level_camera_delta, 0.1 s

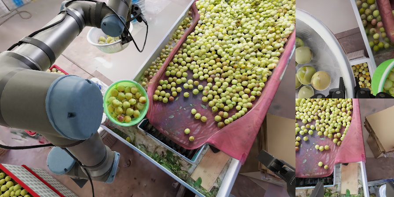R 341 471 24, 27 88 38, 80 1 -60, 88. L -129 666 632, -11 98 14, 60 18 -78, 13. Camera 1049, 0 91 42, 100 0 0

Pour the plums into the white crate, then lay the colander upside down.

L500500500500500500487
